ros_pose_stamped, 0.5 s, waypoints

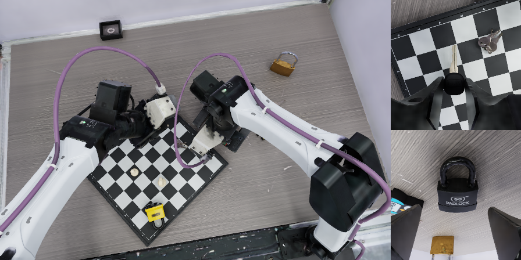R 359 -136 52, 2 -6 -100, 71 71 -3, 86. L 350 80 92, 21 -56 -80, -94 -33 -1, 26. Camera 152 0 755, 26 -4 -96, -16 -99 0
right_pose: {position: {x: 0.3595, y: -0.1360, z: 0.0519}, orientation: {x: 0.381, y: 0.924, z: -0.024, w: 0.023}}
right_gripper: {position: 0.0861}
left_pose: {position: {x: 0.3500, y: 0.0796, z: 0.0918}, orientation: {x: 0.773, y: -0.550, z: 0.261, w: 0.179}}
left_gripper: {position: 0.0260}

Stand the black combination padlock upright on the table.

right_pose: {position: {x: 0.3604, y: -0.1357, z: 0.0248}, orientation: {x: 0.383, y: 0.923, z: -0.016, w: 0.028}}
right_gripper: {position: 0.0866}
left_pose: {position: {x: 0.3500, y: 0.0797, z: 0.0904}, orientation: {x: 0.773, y: -0.550, z: 0.260, w: 0.180}}
left_gripper: {position: 0.0000}
